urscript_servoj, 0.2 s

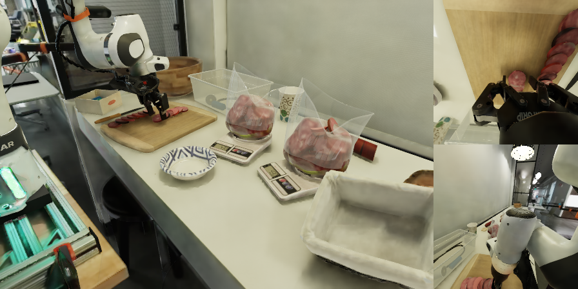R joints 27 25 -7 -141 -9 177 22, 480 184 39, 18 2 -98, -14 99 0, 67. Camera 1 -667 416, 59 66 -47, 73 -68 -3
servoj([0.4768, 0.4395, -0.1197, -2.4563, -0.1530, 3.0814, 0.3767])
rq_move(62)

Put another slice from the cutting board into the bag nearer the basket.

servoj([0.4777, 0.4612, -0.1204, -2.4467, -0.1469, 3.1040, 0.3809])
rq_move(64)
